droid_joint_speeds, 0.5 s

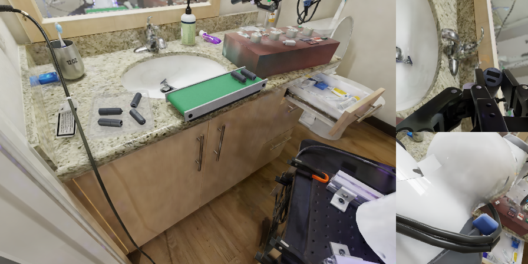R joints -84 16 28 -117 80 120 -15, 426 514 238, -27 90 -33, 28 41 87, 22. Camera -309 314 354, 65 30 -70, 45 -89 4

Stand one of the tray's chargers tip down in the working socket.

[0.02, 0.05, -0.14, 0.15, -0.13, 0.14, 0.70, 1.00]
